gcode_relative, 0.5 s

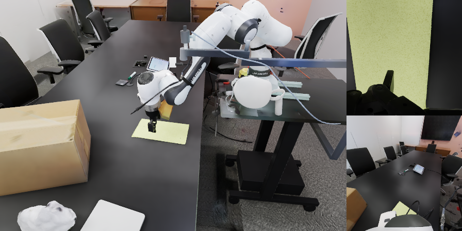R 533 398 133, -2 -30 -95, 5 95 -30, 82. Camera 286 1304 877, 14 -80 -59, -99 -17 -1

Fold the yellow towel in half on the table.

G91 G1 X-0.1 Y0.5 Z0.3 A0.0 B0.0 C0.0 S82.4
